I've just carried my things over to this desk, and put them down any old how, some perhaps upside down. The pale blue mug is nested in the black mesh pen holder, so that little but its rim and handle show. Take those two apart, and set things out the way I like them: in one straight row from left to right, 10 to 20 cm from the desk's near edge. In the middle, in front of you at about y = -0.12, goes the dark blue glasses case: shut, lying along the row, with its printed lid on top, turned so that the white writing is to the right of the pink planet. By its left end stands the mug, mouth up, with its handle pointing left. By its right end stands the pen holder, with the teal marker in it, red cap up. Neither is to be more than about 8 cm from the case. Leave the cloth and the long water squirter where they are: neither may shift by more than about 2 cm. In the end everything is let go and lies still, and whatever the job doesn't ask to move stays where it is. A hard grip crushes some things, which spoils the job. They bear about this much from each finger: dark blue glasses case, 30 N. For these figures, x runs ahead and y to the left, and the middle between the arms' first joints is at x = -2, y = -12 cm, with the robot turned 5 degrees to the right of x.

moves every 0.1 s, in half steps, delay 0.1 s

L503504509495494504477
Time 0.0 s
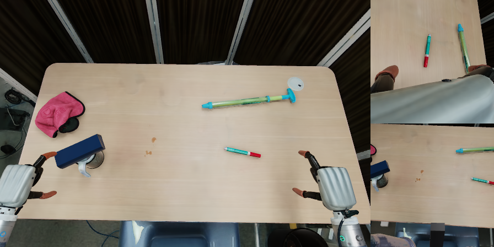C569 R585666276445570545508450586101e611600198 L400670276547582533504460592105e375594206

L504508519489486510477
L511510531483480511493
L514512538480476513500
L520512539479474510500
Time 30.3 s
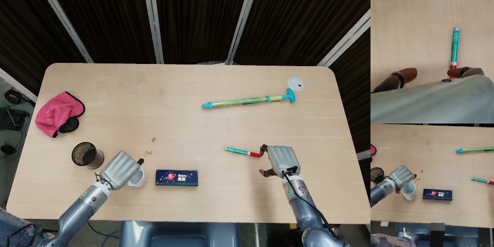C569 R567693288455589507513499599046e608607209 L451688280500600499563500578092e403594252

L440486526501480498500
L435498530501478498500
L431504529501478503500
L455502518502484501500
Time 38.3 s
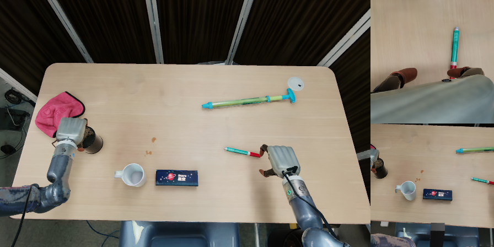C569 R567693288455589507513499599046e608607209 L404699314501600499497501600083e403597252

L496458507
L498476503
L500488504
L501496503
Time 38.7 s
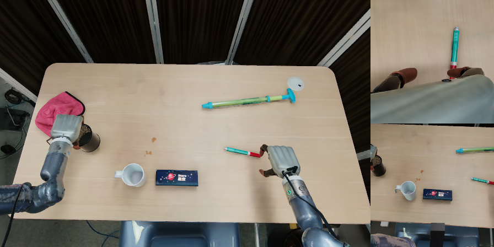C569 R567693288455589507513499599046e608607209 L403694314500600500497500600083e402592252

L501496503
L500496504
L500496504
L501498503
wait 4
L527494506500508500490
L556488510500516500490
L572486514500520500490
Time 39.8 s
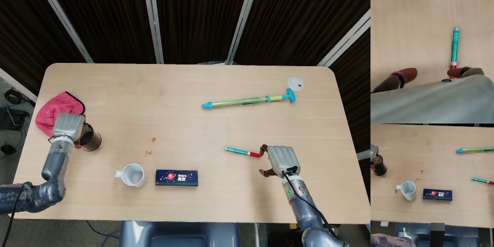C569 R567693288455589507513499599046e608607209 L407692315500600500500500600083e403591252

L571486512500520500490
L573486512498520499490
L551492507498514499490
L547490509500512500490
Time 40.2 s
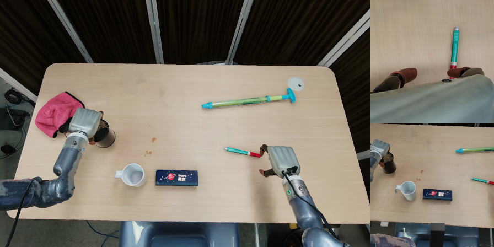C569 R567693288455589507513499599046e608607209 L421690318500600500514500599083e407589255

L557490508500516500490
L574488510498520499490
L550494504498514499490
L552494500498514499490
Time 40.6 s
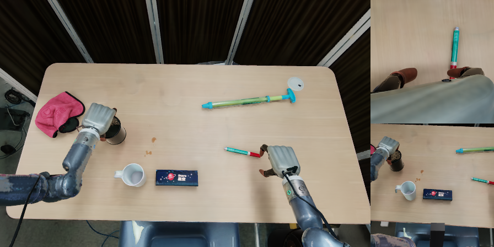C569 R567693288455589507513499599046e608607209 L432687320500600500525500597083e410587257

L562496497498518499490
L578492498500520500490
L550496497500514500490
L551496490498514499490
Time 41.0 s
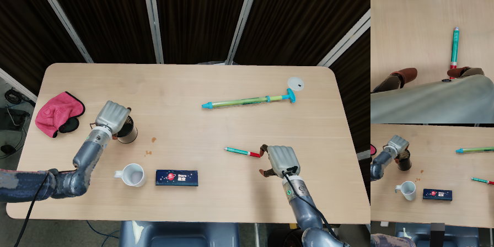C569 R567693288455589507513499599046e608607209 L444685320500600501536499593083e414586259

L559496486497516501490
L576496485498520499490
L551498488498514499490
L550500482498514499490
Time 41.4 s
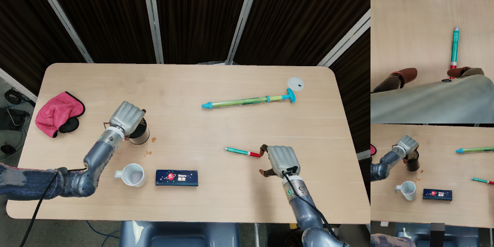C569 R567693288455589507513499599046e608607209 L454684319500600501545500589083e417585260

L560500477500516500490
L572498473500520500490
L548500481498514499490
L546500477498512499490
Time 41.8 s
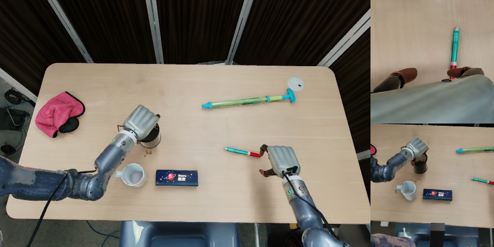C569 R567693288455589507513499599046e608607209 L467683315500600501556500583083e422585261

L557502468500514500490
L570502462498518499490
L546502473498512499490
L543502473500512500490
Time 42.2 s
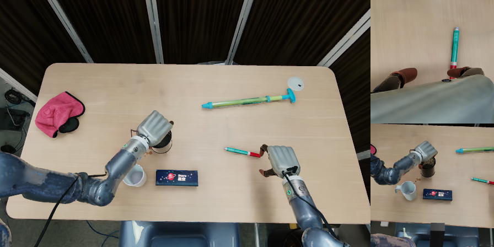C569 R567693288455589507513499599046e608607209 L478683309500600500564500577083e426586262

L553502465500516500490
L566502457498518499490
L545502472498512499490
L545502472498512499490
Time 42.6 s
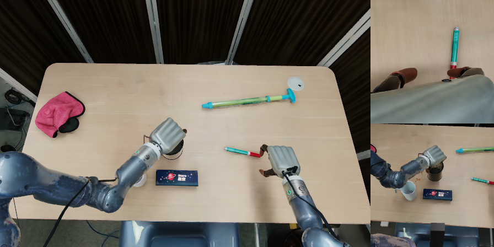C569 R567693288455589507513499599046e608607209 L488683303500600501571499570083e431587263

L553504465499514502490
L566504457499518502490
L546502470498512499490
L545502472498512499490
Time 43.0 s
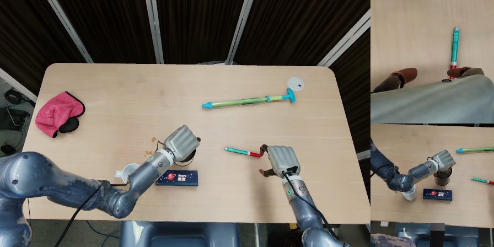C569 R567693288455589507513499599046e608607209 L498683297500600501578500563083e436587263

L553504465500514500490
L566504457498518499490
L543502471498512499490
L542502472499512502490
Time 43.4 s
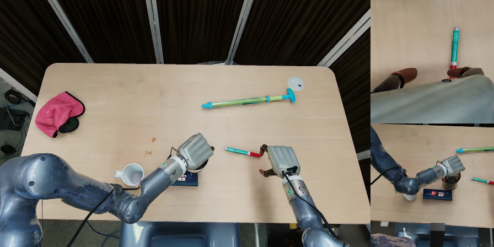C569 R567693288455589507513499599046e608607209 L508684292500600500583499556083e441588263

L552502467499514502490
L566502457498518499490
L543504471498512499490
L543510471500512500490
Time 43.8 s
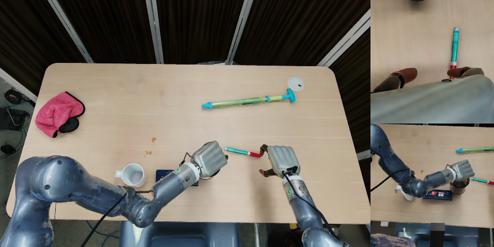C569 R567693288455589507513499599046e608607209 L519683285500600500588500547083e448589262

L552516467500516500490
L550516463497516501490
L529532478499508502490e527524491
L515544488
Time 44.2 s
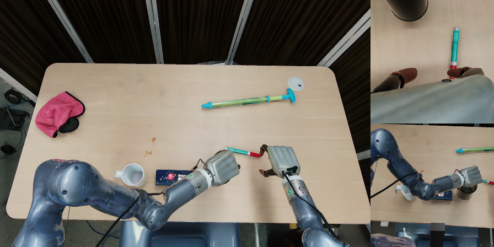C569 R567693288455589507513499599046e608607209 L528686280501600500592499539083e453592261

L505548489
L503528492
L499524497
L498524499
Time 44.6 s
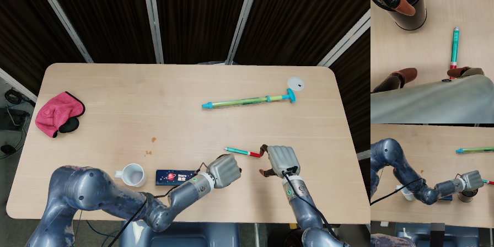C569 R567693288455589507513499599046e608607209 L530693279500600501593499538083e456598260

L496528495
L496524495
L496520495
L498512496
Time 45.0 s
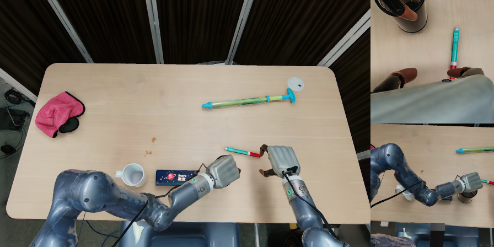C569 R567693288455589507513499599046e608607209 L530696279501600501593499538083e456601259

L498512496
L497516498
L497520498
L498514496
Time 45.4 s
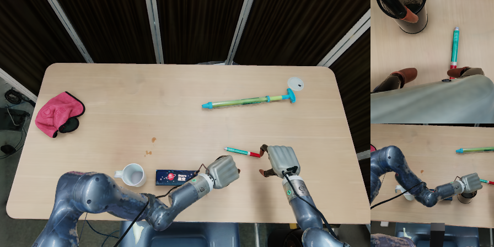C569 R567693288455589507513499599046e608607209 L530698279501600501592499538083e456603258

L498508496497502501523
L498504496497502501523
L496504500500500500512
L496502500
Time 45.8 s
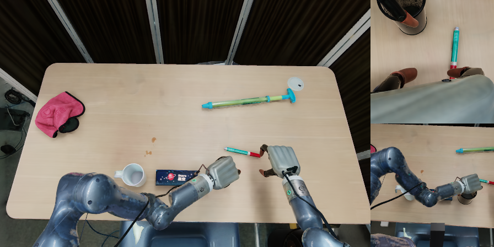C569 R567693288455589507513499599046e608607209 L530700278501600500593499537093e456604258

L497504498
L497504498
hold
hold
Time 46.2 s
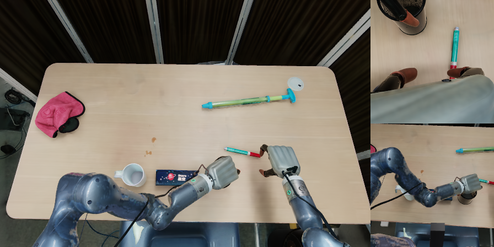C569 R567693288455589507513499599046e608607209 L530700279501600500593499538095e456604258

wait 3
L500470500
L500442500
L481432507
L457442508
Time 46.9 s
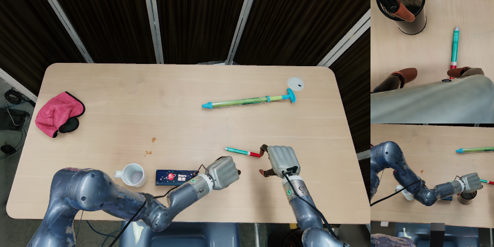C569 R567693288455589507513499599046e608607209 L529696277500600499593500537095e455600259

L445454507
L440466509
L432476506
L426482504
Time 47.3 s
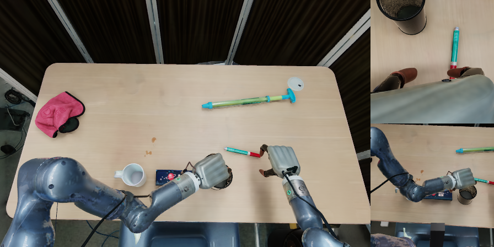C569 R567693288455589507513499599046e608607209 L518686277501600500593500537095e446591263

L451486506
L451486506
L438482503
L425484506
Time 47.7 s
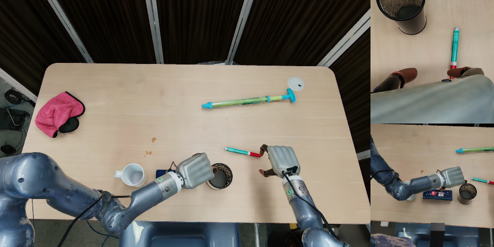C569 R567693288455589507513499599046e608607209 L506683277501600499593499537095e436587263

L450488508
L451486506
L438482503
L423484505
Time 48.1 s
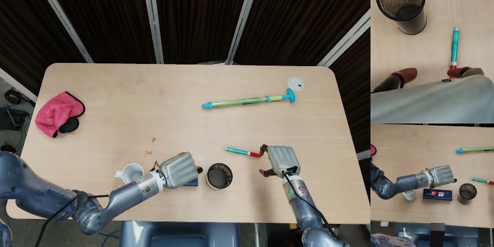C569 R567693288455589507513499599046e608607209 L495680277501600499593499537095e426584262

L447490504
L449488505
L440484501
L423484505
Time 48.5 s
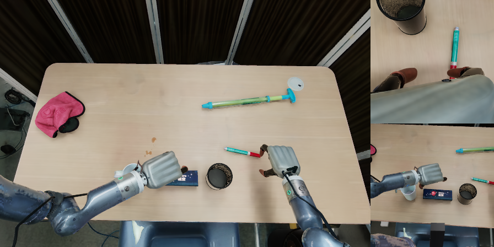C569 R567693288455589507513499599046e608607209 L485678277502600499593499537095e417580259

L447488504
R502514511499502502500 L446488506
R506528520499504502500 L438486500
R504532524501506503500 L422486507
